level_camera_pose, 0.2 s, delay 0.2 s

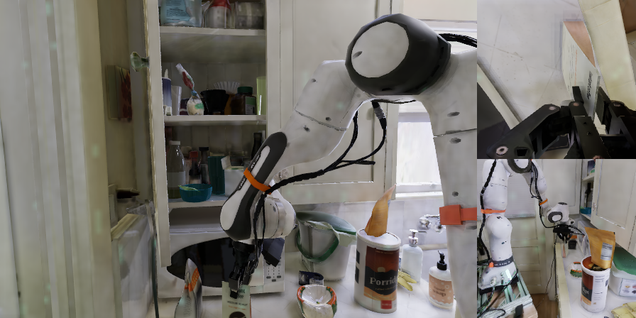R -13 441 674, -21 98 7, -31 0 -95, 19. Camera 576, 0 8 100, 100 1 0
R497610418479598507469500405019

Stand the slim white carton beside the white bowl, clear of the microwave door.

R498605419480598507467500406000
